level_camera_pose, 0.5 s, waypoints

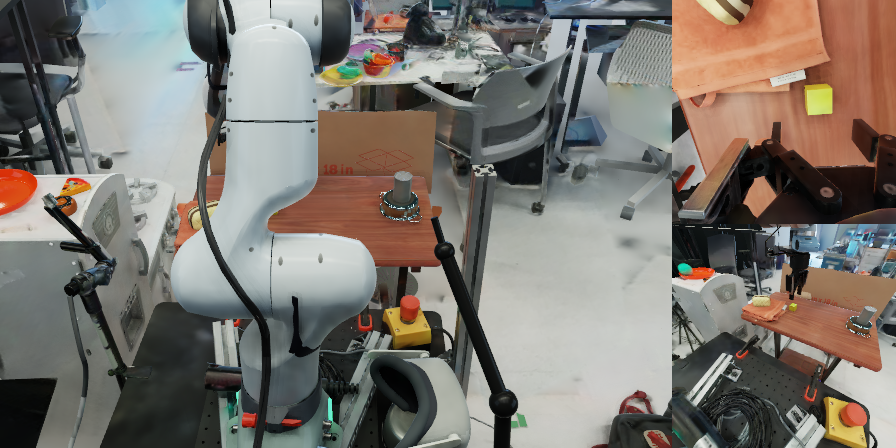R -145 762 1164, -1 100 -2, 12 2 99, 66. Camera 845, 0 60 80, 100 0 0
R464690541499600498512502599066

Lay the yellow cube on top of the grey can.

R460693543500600499507501600067
